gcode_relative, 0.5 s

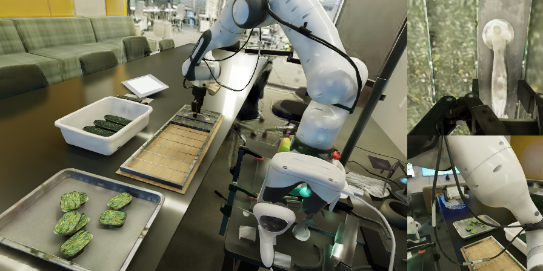R 544 -360 51, 0 0 -100, -9 100 0, 51. Camera 123 716 586, 28 -82 -50, -92 -38 12

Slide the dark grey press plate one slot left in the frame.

G91 G1 X0.2 Y-0.1 Z-0.2 A0.0 B0.0 C0.0 S50.2
